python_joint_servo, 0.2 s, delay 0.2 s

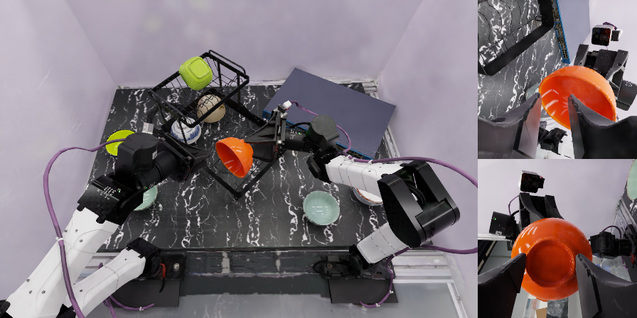R joints 27 91 44 55 -54 98, 263 12 270, 15 99 6, -2 6 -100, 52. L joints -29 46 53 -36 4 -77, 223 129 278, 74 -47 -48, 29 -42 86, 29. Camera -126 25 850, 51 2 -86, 0 -100 -2
right.servo_j([0.476, 1.594, 0.760, 0.951, -0.937, 1.707])
right.gripper.move(0.052)
left.servo_j([-0.505, 0.803, 0.921, -0.622, 0.065, -1.336])
left.gripper.move(0.029)

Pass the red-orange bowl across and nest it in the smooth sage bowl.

right.servo_j([0.478, 1.596, 0.760, 0.943, -0.929, 1.703])
right.gripper.move(0.042)
left.servo_j([-0.683, 0.762, 0.913, -0.464, 0.008, -1.243])
left.gripper.move(0.030)
